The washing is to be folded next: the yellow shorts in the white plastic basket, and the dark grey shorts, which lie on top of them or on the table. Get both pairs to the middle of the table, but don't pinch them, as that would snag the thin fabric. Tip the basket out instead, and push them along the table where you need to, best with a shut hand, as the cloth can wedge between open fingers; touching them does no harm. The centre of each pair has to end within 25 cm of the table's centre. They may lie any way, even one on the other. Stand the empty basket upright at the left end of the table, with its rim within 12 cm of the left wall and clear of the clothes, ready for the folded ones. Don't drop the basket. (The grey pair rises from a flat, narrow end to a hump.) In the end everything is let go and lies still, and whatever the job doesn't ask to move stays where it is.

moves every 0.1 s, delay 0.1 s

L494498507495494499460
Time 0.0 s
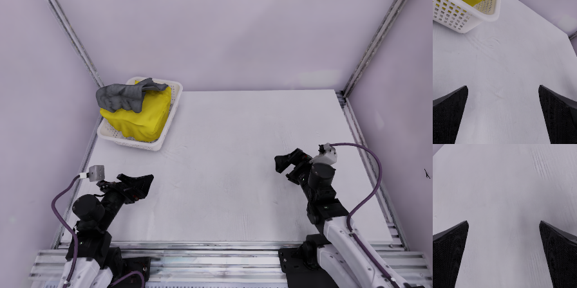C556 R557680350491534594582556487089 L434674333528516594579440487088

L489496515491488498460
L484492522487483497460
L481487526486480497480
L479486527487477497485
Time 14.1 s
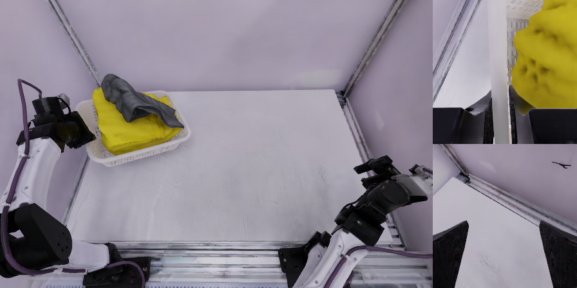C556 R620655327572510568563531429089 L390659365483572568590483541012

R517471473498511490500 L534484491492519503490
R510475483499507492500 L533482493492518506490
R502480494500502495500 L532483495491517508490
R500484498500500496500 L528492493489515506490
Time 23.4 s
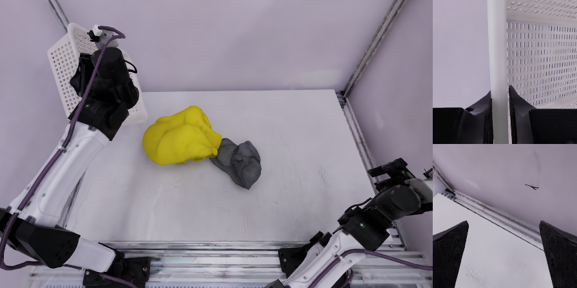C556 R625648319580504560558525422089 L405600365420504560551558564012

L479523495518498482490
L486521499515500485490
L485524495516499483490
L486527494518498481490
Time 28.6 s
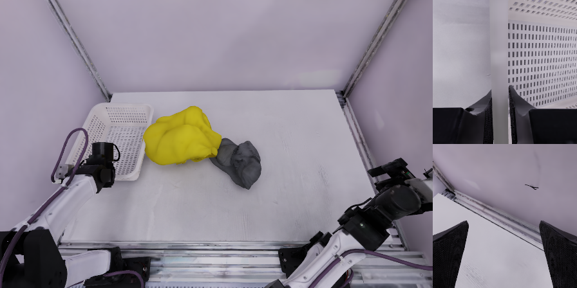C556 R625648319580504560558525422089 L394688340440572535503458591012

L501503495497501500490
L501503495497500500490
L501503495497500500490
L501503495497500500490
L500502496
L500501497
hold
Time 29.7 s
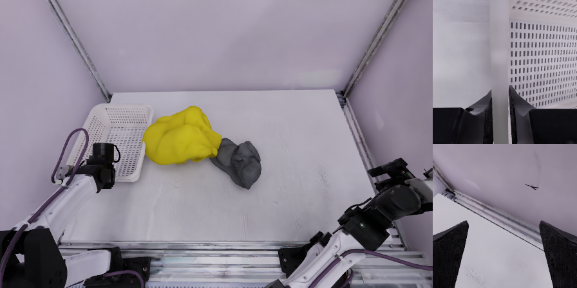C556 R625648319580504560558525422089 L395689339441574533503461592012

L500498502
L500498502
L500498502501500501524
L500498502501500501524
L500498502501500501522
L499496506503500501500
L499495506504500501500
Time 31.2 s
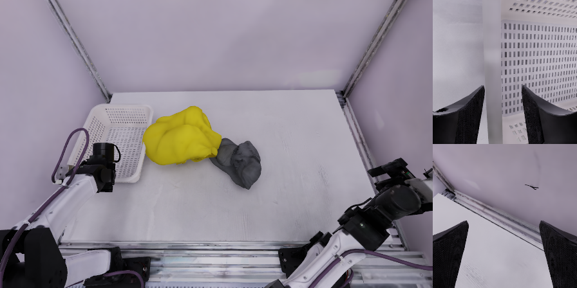C556 R625648319580504560558525422089 L395689339440573533504461592045

L505487493
L510475488
L513464483
L513456481
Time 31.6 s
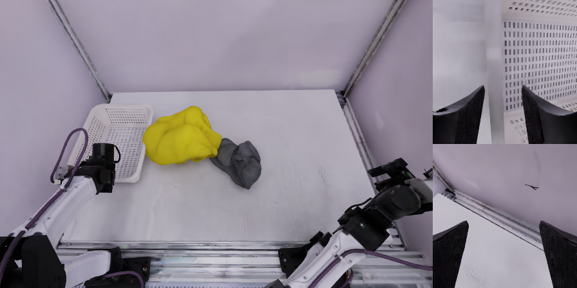C556 R625648319580504560558525422089 L396686338441573535505460592045

L508451477501497501540
L504450472502496501540
L500444470506496502532
L496439469509496503505
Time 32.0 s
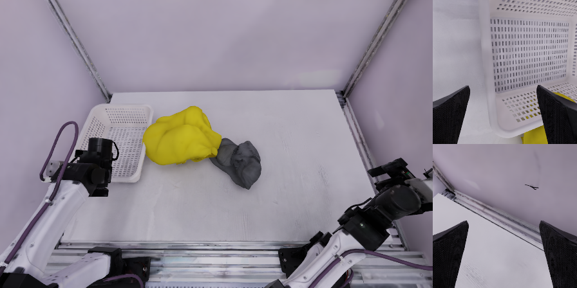C556 R625648319580504560558525422089 L400670334441570540507455589084

L495437469510496504500
L494437469510497504500
L495459477505497504500
L495481484500497502500
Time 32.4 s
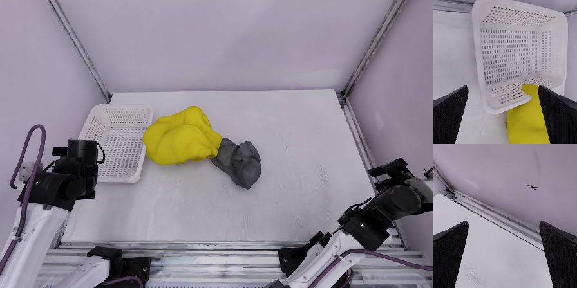C556 R625648319580504560558525422089 L400649327439561550508441581088

L496500491496497501500
L498503495496497500500
L499502498497498500500
hold
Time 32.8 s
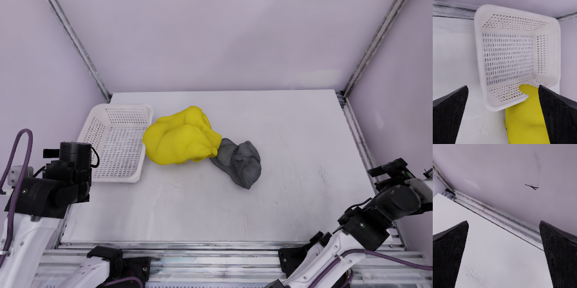C556 R625648319580504560558525422089 L399646324437559550508441580088

hold
L499498500
hold
hold
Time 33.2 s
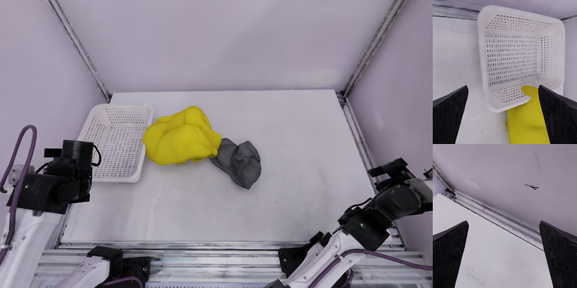C556 R625648319580504560558525422089 L399646324436561548507443582088

hold
hold
L510504504497507500460
L521510507494515500460
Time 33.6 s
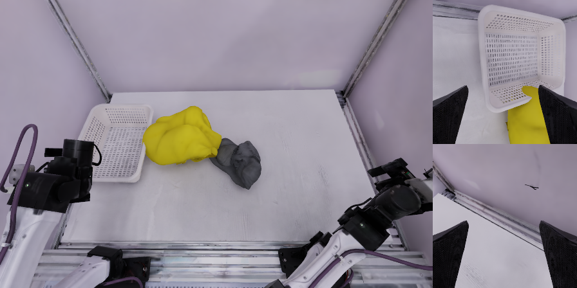C556 R625648319580504560558525422089 L399646324436561547507444582082

L530515510491521500460
L536520513489526499460
L537524514487528499460
L539527514486529498471
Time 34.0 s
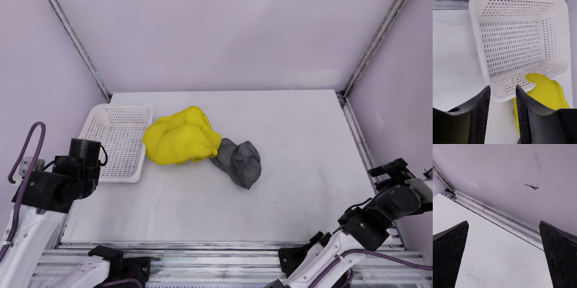C556 R625648319580504560558525422089 L406648326444563553520448583019

L541528514485531498492
L542528514486531498500
L542528513486532498500
L543527512487532498500
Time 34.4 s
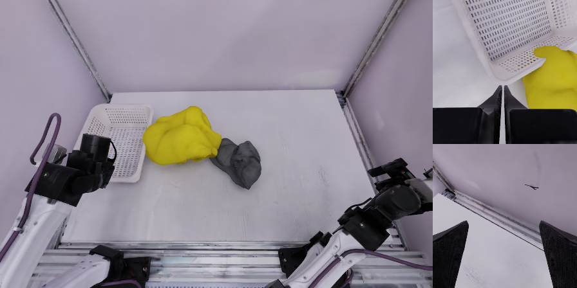C556 R625648319580504560558525422089 L415653330457571557541459582000

L543527512487532498500
L543526512487532498500
L543526512487532497500
L543524512488532497500
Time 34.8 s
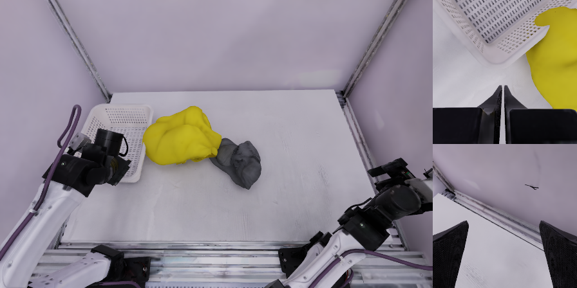C556 R625648319580504560558525422089 L425660333472578556561469573000

L542524513489532496500
L540524514490531496500
L532530517492529495500
L525535519494527495500
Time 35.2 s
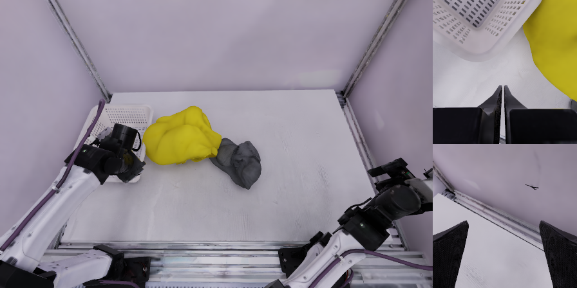C556 R625648319580504560558525422089 L433669336485586548577479560000

L519533518496523494500
L514539518495522495500
L511542519495521495500
L511538517496519495500
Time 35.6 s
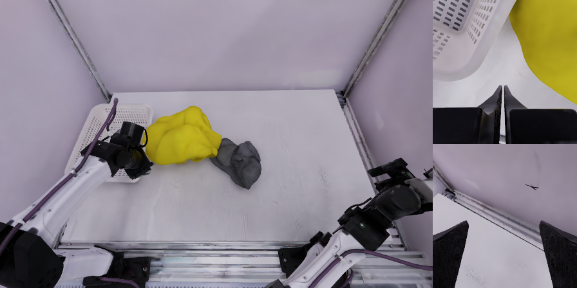C556 R625648319580504560558525422089 L437679341495590544587482546000

L509533522497516495500
L509524529499513495500
L510517537501511495500
L512509544503509495500
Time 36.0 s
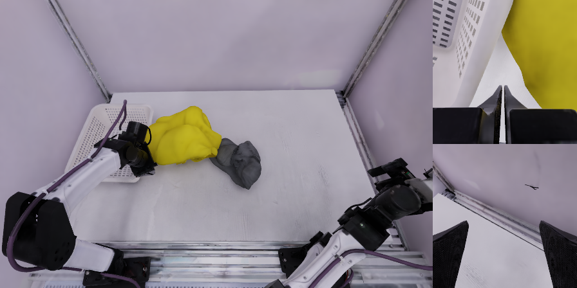C556 R625648319580504560558525422089 L437690346500593537591485538000

L522501544506510494500
L531498541507512494500
L539499535507514493500
L545501532506516493500
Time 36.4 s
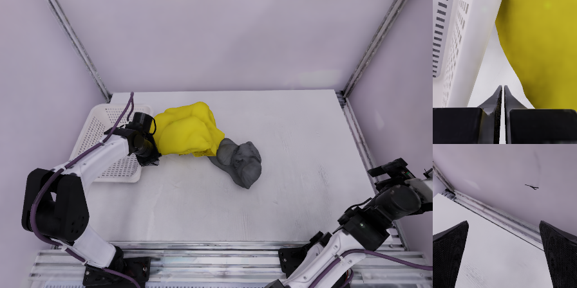C556 R625648319580504560558525422089 L440692357501592538593485533000

L550501531506517493500
L550501531506517493500
L537499523505513493500
L534499520505512493500
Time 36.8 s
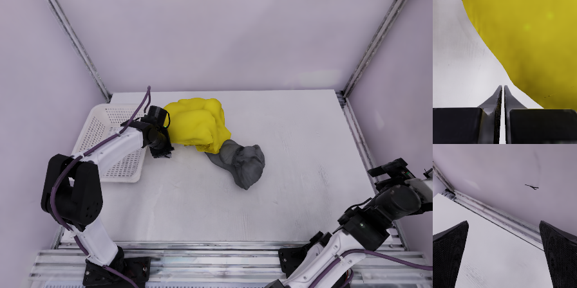C556 R625648319580504560558525422089 L451693366507591541596483521000

L530499518504511494500
L532499519504511494500
L528500515503510494500
L527501510502511494500
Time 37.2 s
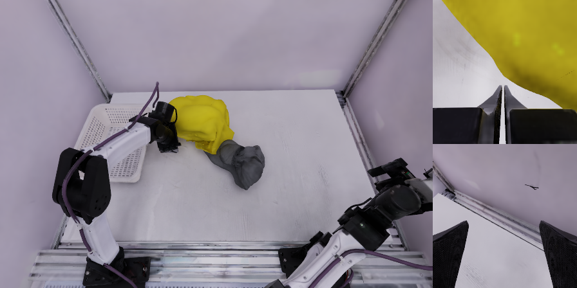C556 R625648319580504560558525422089 L457693371511590543597481516000

L524501509502510495500
L524500509502510495500
L524501507502510495500
L523502506501509495500
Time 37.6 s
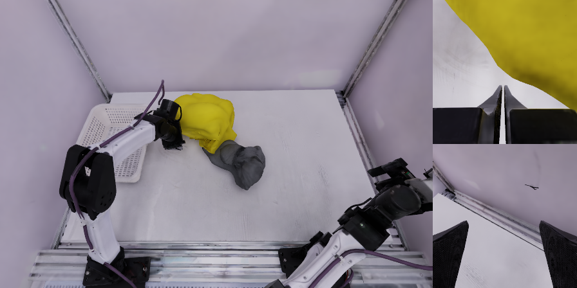C556 R625648319580504560558525422089 L460693374513589544597481512000

L521502506501509495500
L521501507501509494500
L520501505501509495500
L518501503501508495500
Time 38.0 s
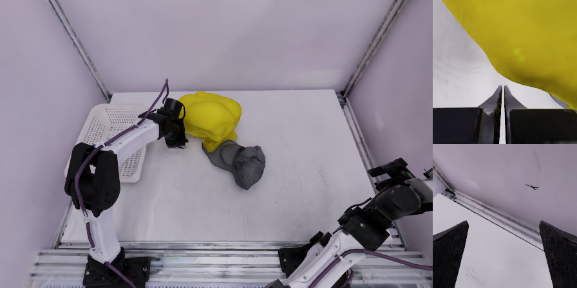C556 R625648319580504560558525422089 L463694376514589544598480509000

L516500502501507495500
L513500501501506495500
L512500501501506495500
L512500501501506495500
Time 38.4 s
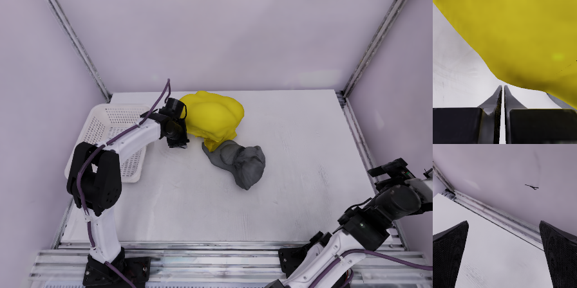C556 R625648319580504560558525422089 L464694376515589544598480507000

L512500501501506495500
L511500501501505496500
L508501501500504497500
L505501500500503498500
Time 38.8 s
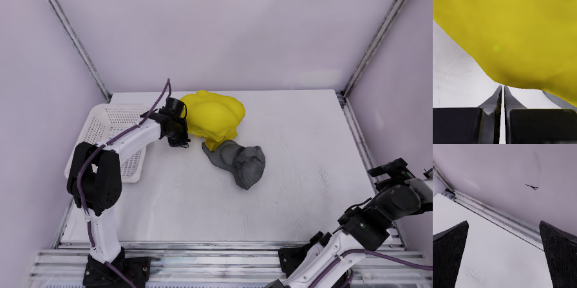C556 R625648319580504560558525422089 L466694377519588544597477504000

L503501500
hold
hold
hold
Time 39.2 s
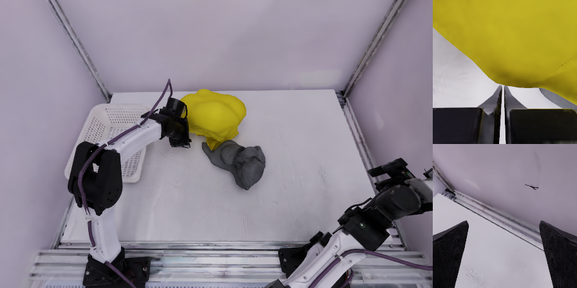C556 R625648319580504560558525422089 L467694377521588543597476501000

hold
L495487480
L490475461
L484462443503500500540
L480446437508500498540
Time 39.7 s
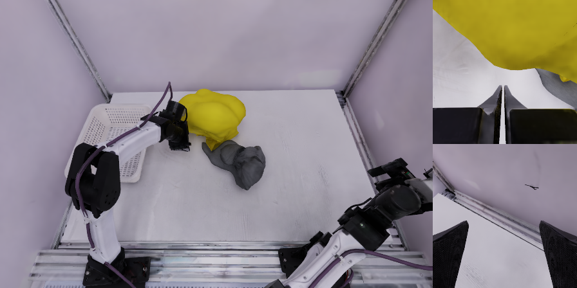C556 R625648319580504560558525422089 L467694371521589541597476500004

L476438441514501497540
L472443443516501497540
L471452444516502498540
L471458445516502499533
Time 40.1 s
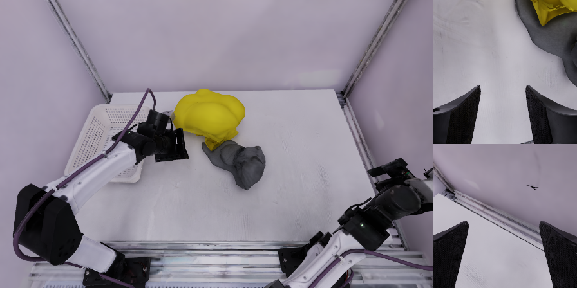C556 R625648319580504560558525422089 L462675352528581552596471493066

L471460445516503500511
L469461444515503500505
L475478460509501502500
L481495477503499504500
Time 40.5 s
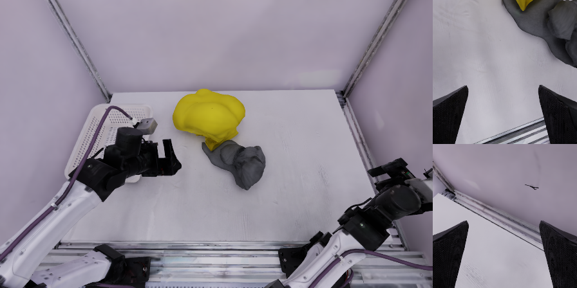C556 R625648319580504560558525422089 L457658335536567565593469481088

L488513491497498506500
L491520496494497506500
L491518497495497505500
L491511496498497504500
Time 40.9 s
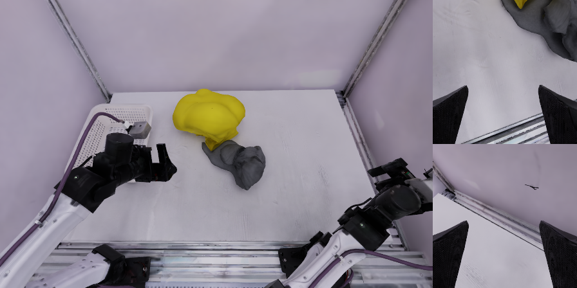C556 R625648319580504560558525422089 L455657332535566566593470480088

L492507497499498503500
L494503498
L497500499
hold
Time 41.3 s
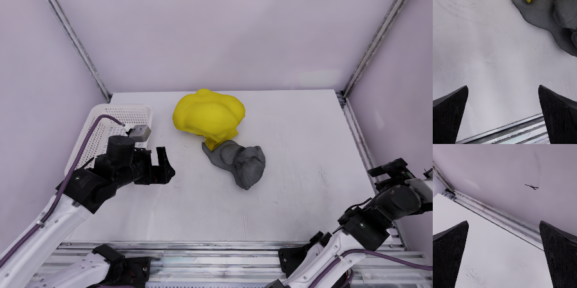C556 R625648319580504560558525422089 L453660331532568565594473482088

hold
hold
hold
hold
